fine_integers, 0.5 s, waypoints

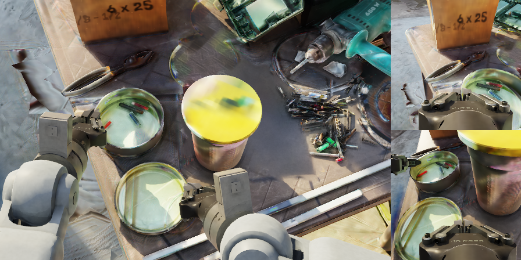R 510 -70 16, 69 6 -72, -8 -98 -17, 4. L 710 34 31, 70 -40 -59, -49 -87 0, 6. Camera 126 72 966, 45 -18 -88, -38 -92 0
50979,-6994,1561,-27919,2145,-11211,433,70955,3435,3135,25194,-6640,12839,567

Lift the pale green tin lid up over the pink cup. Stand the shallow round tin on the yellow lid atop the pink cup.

41321,-9630,12102,-25756,-849,-12630,0,70221,2072,18396,24609,-7477,12756,0
